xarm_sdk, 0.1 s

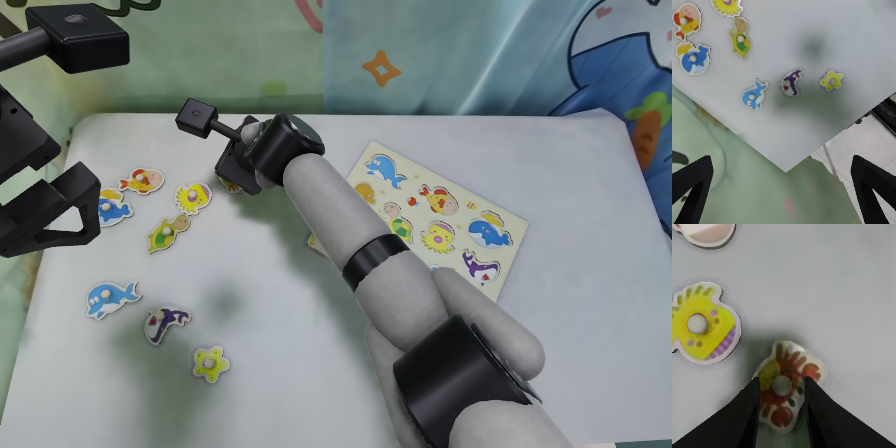R 582 68 26, 19 49 -85, 93 -37 0, 28. L 398 148 316, -2 -3 -100, -69 -72 3, 89. Camera 251 -48 607, 37 -7 -93, -5 -100 6
right.set_servo_cartesian([582.0, 68.1, 25.8, -179.8, -31.6, 67.9])
right.set_gripper_position(262)
left.set_servo_cartesian([397.6, 147.9, 315.8, 178.2, -0.4, -44.0])
left.set_gripper_position(842)

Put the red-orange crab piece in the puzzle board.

right.set_servo_cartesian([582.2, 67.6, 21.8, -179.8, -31.7, 67.8])
right.set_gripper_position(265)
